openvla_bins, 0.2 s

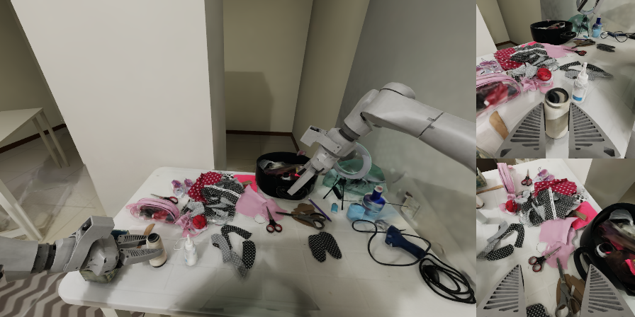R 213 87 709, -42 65 63, 48 -43 76, 119. L -260 273 598, 63 24 74, 64 39 -67, 46. Base. Camera 616, 1 -87 -50

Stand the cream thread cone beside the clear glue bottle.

128 128 128 128 128 128 168 128 128 128 128 128 128 171 128 128 128
